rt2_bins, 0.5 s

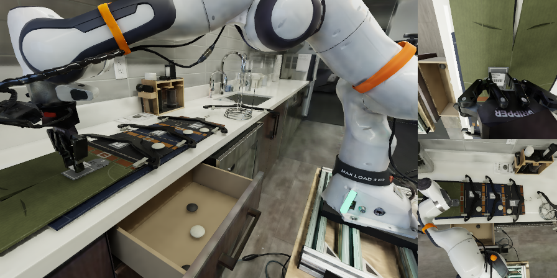R 618 455 251, -2 -1 -100, 100 5 -2, 42. Camera 80 649 523, 50 -78 -37, -83 -55 3

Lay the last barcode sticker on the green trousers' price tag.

0 128 128 124 128 128 128 162
